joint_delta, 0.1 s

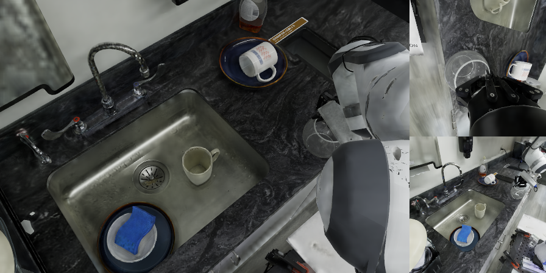R joints 20 12 -71 -138 68 144 -18, 384 -385 92, 50 1 -86, 86 2 50, 5. Camera 173 177 855, 40 -31 -86, -62 -79 0

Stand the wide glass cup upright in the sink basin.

R530465474489456520532495
